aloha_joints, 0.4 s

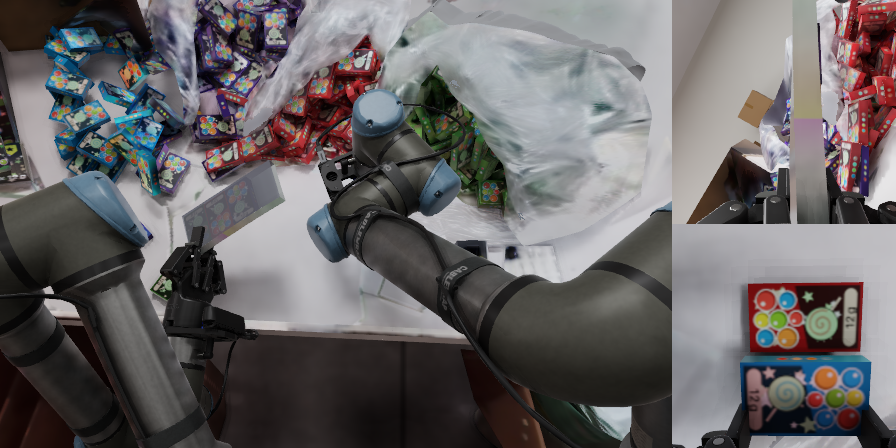R joints -55 -120 -98 -54 89 -72, 580 -58 35, -1 -1 -100, 96 29 -1, 70. L joints -65 -156 -144 125 59 58, 489 237 132, 99 -12 9, 1 -49 -87, 23. Camera 81 22 1023, 43 -1 -90, -2 -100 0
[-1.128, -2.720, -2.505, 2.185, 1.032, 1.008, 0.27, -0.951, -2.097, -1.708, -0.942, 1.554, -1.251, 0.80]

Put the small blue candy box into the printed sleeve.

[-1.128, -2.720, -2.505, 2.185, 1.032, 1.008, 0.00, -0.871, -2.057, -1.442, -1.342, 1.490, -1.166, 0.79]
